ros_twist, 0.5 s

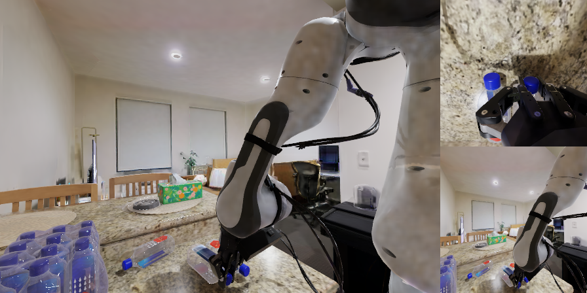R 389 36 34, 18 1 -98, 4 100 2, 29. Camera 32 397 400, 72 -70 2, -70 -72 -2

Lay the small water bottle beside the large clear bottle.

twist: {linear: {x: -0.001, y: -0.002, z: -0.001}, angular: {x: -0.01, y: 0.00, z: 0.00}}
gripper: {position: 0.000}
